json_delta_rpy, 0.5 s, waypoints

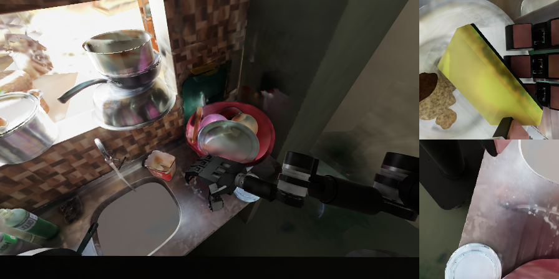R 407 -1 192, -37 76 -54, 83 0 -56, 112, tips -37 85 167, 54 203 221, 53 231 197, 52 250 165. L 198 532 81, 88 -42 -24, -41 -91 7, 20, tips -19 -100 154, -33 -123 142, -41 -137 114, -40 -154 87. Base. Camera 113 -1 862, 66 1 -75, 1 -100 -1

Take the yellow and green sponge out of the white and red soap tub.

{"right": {"position": {"x": 0.0, "y": -0.1, "z": 0.2}, "thumb": {"thumb_x": 0.3, "thumb_y": 0.0, "thumb_z": 0.3}, "index": {"index_x": -0.1, "index_y": -0.9, "index_z": -0.8}, "middle": {"middle_x": 0.5, "middle_y": 0.0, "middle_z": -0.1}, "ring": {"ring_x": 0.7, "ring_y": -0.2, "ring_z": -0.3}}, "left": {"position": {"x": -0.6, "y": 0.1, "z": -4.7}, "thumb": {"thumb_x": -0.4, "thumb_y": 0.2, "thumb_z": 0.4}, "index": {"index_x": 0.0, "index_y": -0.1, "index_z": 0.0}, "middle": {"middle_x": -0.1, "middle_y": -0.1, "middle_z": 0.1}, "ring": {"ring_x": -0.1, "ring_y": 0.9, "ring_z": -0.6}}}
